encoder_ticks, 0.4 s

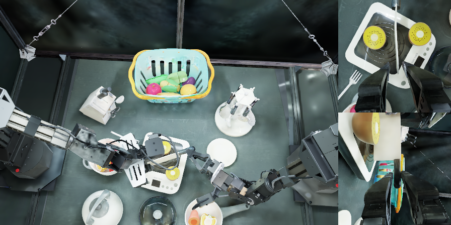R joints 24 23 49 -122 75 66, 24 -41 102, 54 84 -8, -7 14 99, 13. L joints -8 1 38 31 30 -54, -6 81 76, 17 -46 -87, -94 -35 0, 21. Camera -258 11 1020, 41 2 -91, 5 -100 0
2316,2308,2601,655,2906,2795,13,1959,2055,2478,2404,2392,1433,21

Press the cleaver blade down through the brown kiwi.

2341,2131,2633,778,2814,2633,0,1937,1970,2469,2351,2474,1487,22
